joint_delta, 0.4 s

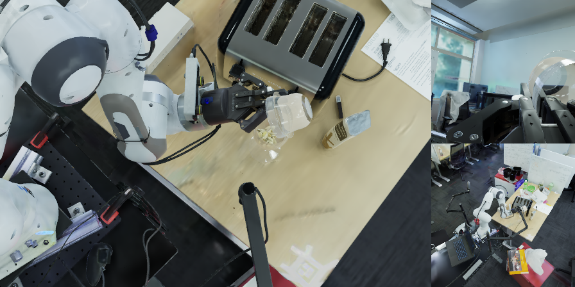R joints 6 42 -11 -138 -136 69 -1, 552 -243 278, 63 -62 47, -73 -68 8, 11. Camera 226 -383 1312, 16 15 -98, 70 -71 0

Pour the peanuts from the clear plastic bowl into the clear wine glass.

R502554507541542417530501
